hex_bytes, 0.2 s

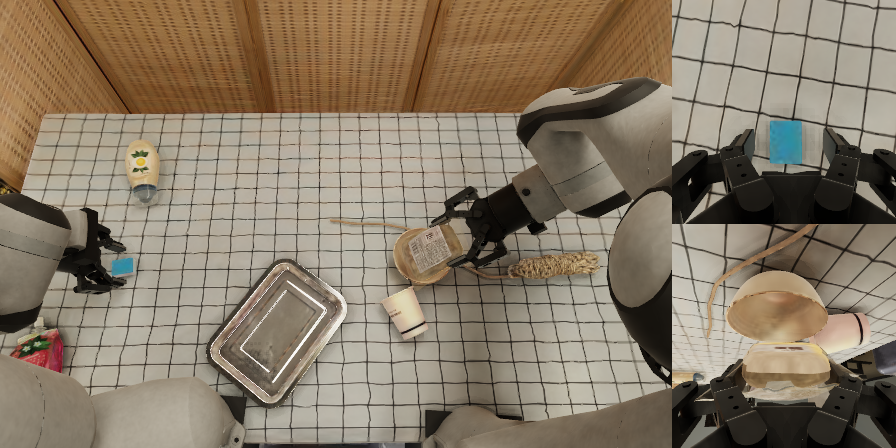R 205 748 269, -74 62 -27, 33 -1 -94, 68. L -427 829 251, 30 95 6, 19 1 -98, 62. Camera 866, 1 93 38, 100 -1 0

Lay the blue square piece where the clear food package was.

84E8048368037107FA3337FC7FE80B800800800454
